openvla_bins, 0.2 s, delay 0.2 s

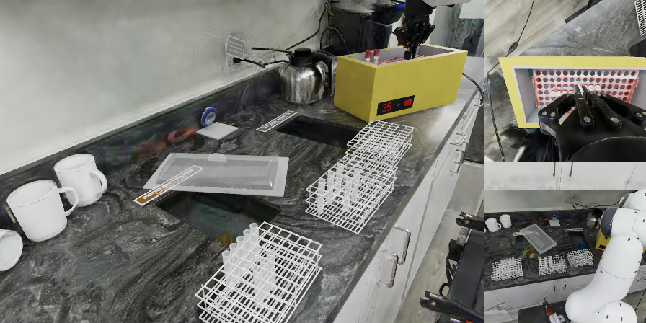R 512 -324 1013, 7 87 50, -93 24 -28, 12. Camera 414, -7 -87 -49

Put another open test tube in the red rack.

128 128 128 128 128 128 0
